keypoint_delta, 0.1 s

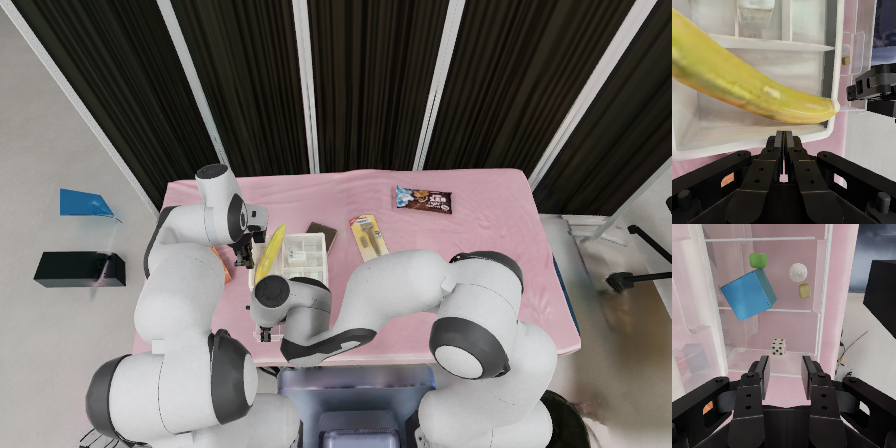R -220 1085 369, -22 97 14, 2 15 -99, 29. L -264 998 505, 7 98 -19, 2 -19 -98, 2. Camera 1244, -2 85 53, 100 2 0

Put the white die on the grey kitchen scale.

R498501499500501500500500499 L500508498501498499501497490
